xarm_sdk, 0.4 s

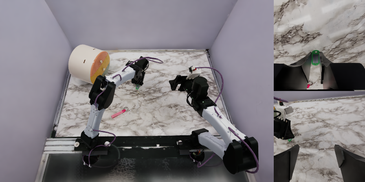R 325 -208 206, 92 28 -28, 22 -95 -24, 89. L 401 22 58, 38 -16 -91, -30 -95 4, 21. Camera -173 44 954, 50 -1 -87, -2 -100 0
right.set_servo_cartesian([325.4, -208.4, 206.3, -139.4, -68.7, -25.5])
right.set_gripper_position(850)
left.set_servo_cartesian([400.7, 22.2, 58.2, 177.5, -24.0, -16.2])
left.set_gripper_position(198)

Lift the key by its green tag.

right.set_servo_cartesian([322.5, -204.1, 205.0, -137.2, -69.4, -23.9])
right.set_gripper_position(465)
left.set_servo_cartesian([403.8, 13.1, 108.4, 171.1, -32.7, -19.4])
left.set_gripper_position(148)
